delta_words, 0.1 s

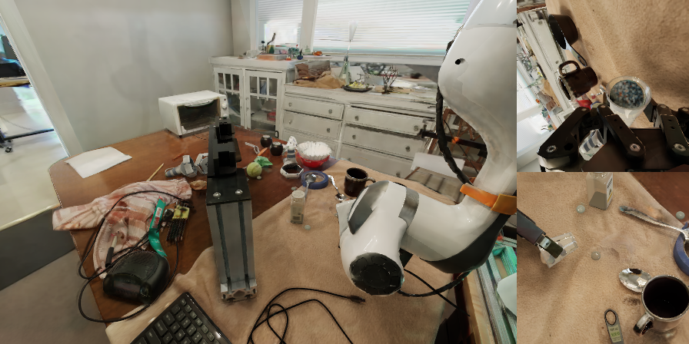R 273 458 474, 32 47 82, -47 83 -30, 47. Camera 511, -1 52 85, 100 1 0

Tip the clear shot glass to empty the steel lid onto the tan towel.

R left 2 tipnear 8 ccw 12 tipright 22 close 40
